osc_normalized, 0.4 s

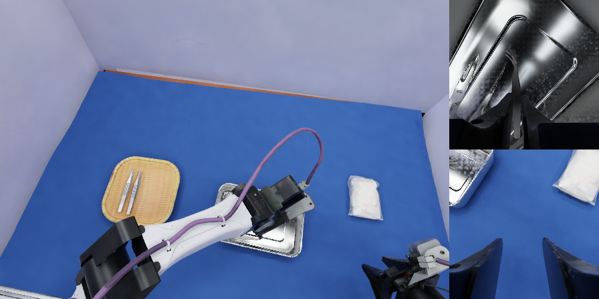R 237 -316 142, 74 40 -54, 47 -88 0, 44. L 307 -77 22, 18 -31 -93, -84 -54 1, 9. Camera 143 -1 749, 45 7 -89, 17 -99 0

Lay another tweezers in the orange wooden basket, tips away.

[0.000, 0.000, 0.000, 0.000, 0.000, 0.000, 0.01, 0.011, -0.008, 0.276, -0.018, -0.009, -0.007, 1.00]
